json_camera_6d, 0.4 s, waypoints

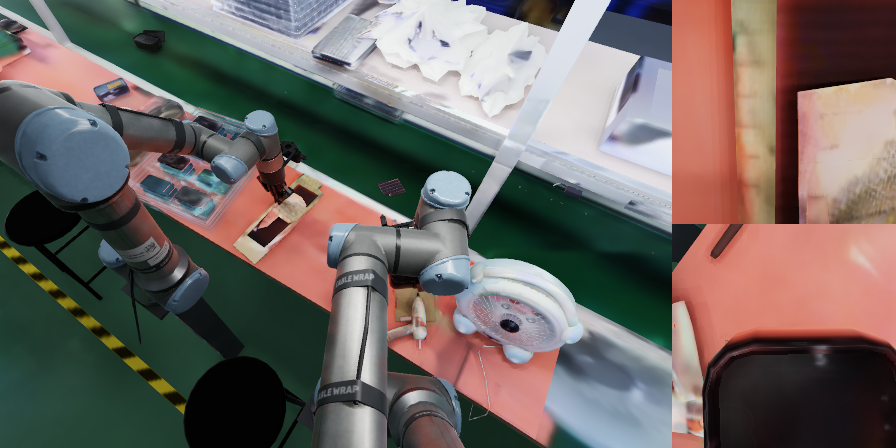R 183 114 834, 1 55 84, -11 -83 54, 69. L -181 -77 1118, 1 55 84, 81 49 -33, 9. Camera 944, -1 -55 -84
{"right": {"position": [0.183, 0.114, 0.834], "rotation": [-0.993, 0.100, -0.057, -0.114, -0.832, 0.544], "gripper": 0.069}, "left": {"position": [-0.181, -0.077, 1.118], "rotation": [0.587, -0.680, 0.439, 0.809, 0.485, -0.331], "gripper": 0.009}}

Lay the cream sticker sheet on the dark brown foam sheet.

{"right": {"position": [0.183, 0.114, 0.833], "rotation": [-0.993, 0.103, -0.060, -0.119, -0.830, 0.545], "gripper": 0.029}, "left": {"position": [-0.188, -0.069, 1.138], "rotation": [0.587, -0.679, 0.440, 0.809, 0.485, -0.331], "gripper": 0.028}}
